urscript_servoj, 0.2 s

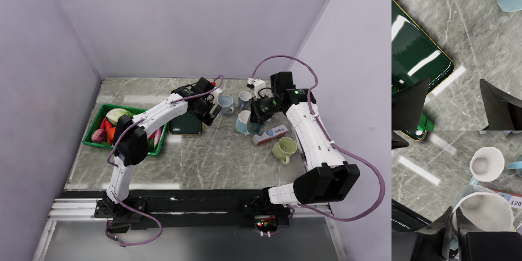R joints 4 82 82 -62 -19 -21, 310 -246 234, 43 35 -83, 52 -85 -8, 9. L joints -43 124 113 -47 2 -1, 379 -53 145, 37 -40 -84, -68 -73 5, 88. Camera -124 9 863, 51 -3 -86, -2 -100 2
servoj([0.0705, 1.4261, 1.4283, -1.0753, -0.3233, -0.3666]) # right
rq_move(229) # right
servoj([-0.7565, 2.1681, 1.9801, -0.8224, 0.0365, -0.0205]) # left
rq_move(0) # left

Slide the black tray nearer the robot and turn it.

servoj([0.0759, 1.3881, 1.4082, -1.1303, -0.2873, -0.4210]) # right
rq_move(255) # right
servoj([-0.7706, 2.2349, 2.0171, -0.8909, 0.0059, 0.0117]) # left
